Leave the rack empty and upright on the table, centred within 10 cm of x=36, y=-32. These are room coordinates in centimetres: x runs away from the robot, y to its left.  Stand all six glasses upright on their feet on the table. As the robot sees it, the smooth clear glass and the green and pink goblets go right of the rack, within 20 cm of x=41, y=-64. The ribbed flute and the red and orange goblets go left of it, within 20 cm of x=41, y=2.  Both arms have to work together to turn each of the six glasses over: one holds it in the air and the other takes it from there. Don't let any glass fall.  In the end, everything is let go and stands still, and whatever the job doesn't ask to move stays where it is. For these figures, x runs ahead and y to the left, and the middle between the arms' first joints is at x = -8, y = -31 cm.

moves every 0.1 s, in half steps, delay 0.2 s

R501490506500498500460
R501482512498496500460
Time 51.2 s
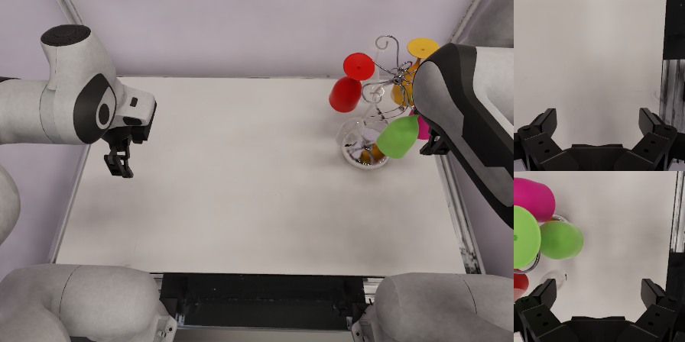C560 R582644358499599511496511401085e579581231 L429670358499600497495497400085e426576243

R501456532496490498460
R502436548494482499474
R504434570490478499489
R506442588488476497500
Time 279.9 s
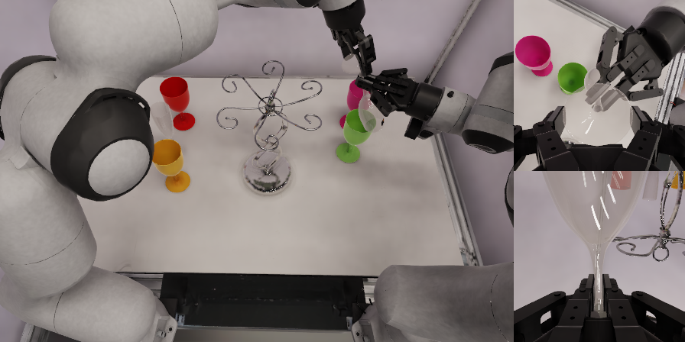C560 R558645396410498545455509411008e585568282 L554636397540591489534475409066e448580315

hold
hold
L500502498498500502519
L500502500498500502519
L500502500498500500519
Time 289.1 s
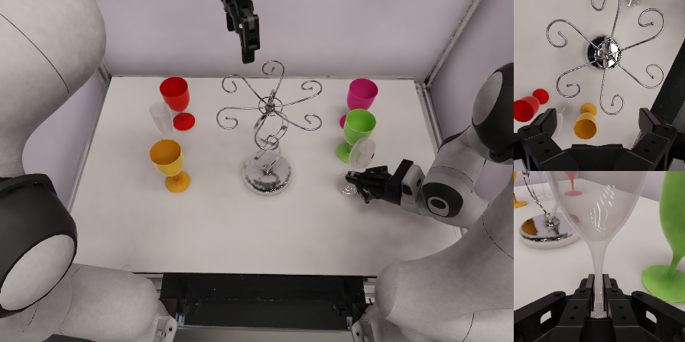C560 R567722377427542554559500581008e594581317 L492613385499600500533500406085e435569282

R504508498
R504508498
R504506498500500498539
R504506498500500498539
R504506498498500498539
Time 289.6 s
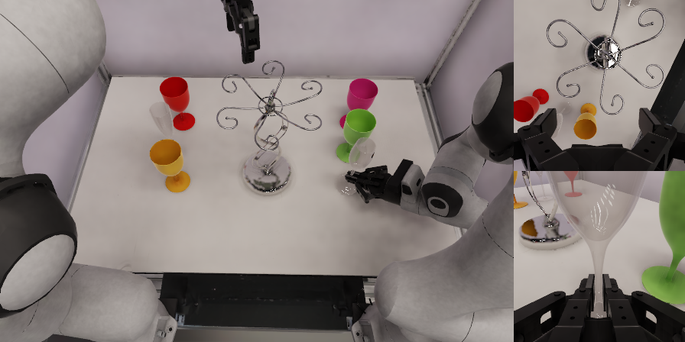C560 R567722377427541554559500581008e594581318 L492613385499600500533500406085e435569282

R504504498498502498527
R504500500500500498515
R502496502
R500494502
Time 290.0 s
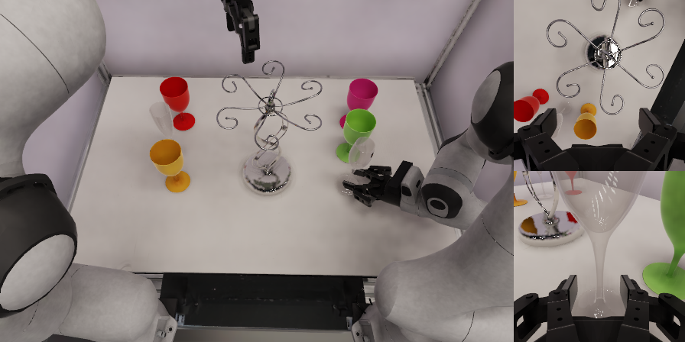C560 R567724376427542554559500580046e595582319 L492613385499600500533500406085e435569282

R500494500
R500494498
R498494498
R498494498
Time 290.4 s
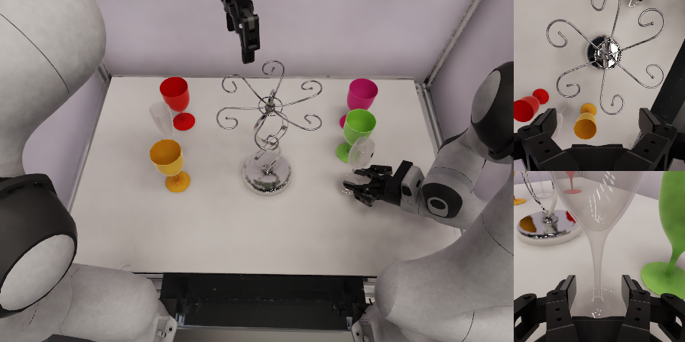C560 R567724377427542554560500580047e595582318 L492613385499600500533500406085e435569282

R498494498
R498494498
R498494498
R498494498
R507490491
R515484487
R533472471
R552460455
R561434446
R563408444498504504500
R550386451499504506500
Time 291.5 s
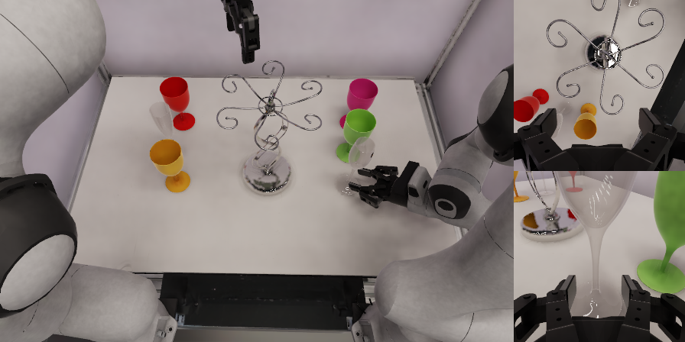C560 R572722374427543553558498581047e596580315 L492613385499600500533500406085e435569282

R536372457499504506500
R519388464501502506500
R507412471
R498448476
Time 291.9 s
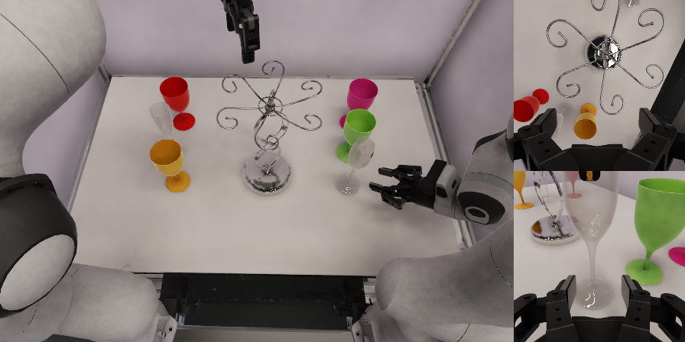C560 R582709369428544554559499581047e594573300 L492613385499600500533500406085e435569282

R492476479
R492494481494500505500
R494502482494500505500
R497502486494500505500
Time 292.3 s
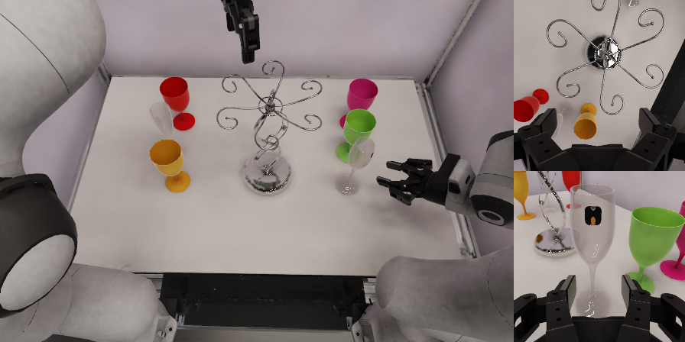C560 R583700367428542555560497580047e590570288 L492613385499600500533500406085e435569282

R497500488494500505500
R497498490
R497498494
R498496496
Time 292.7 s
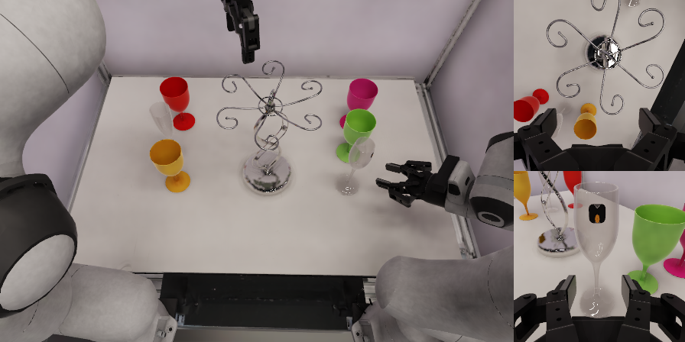C560 R582701366428543554560499580047e590570287 L492613385499600500533500406085e435569282

R498496498
R498494500
R498494500
R498494500
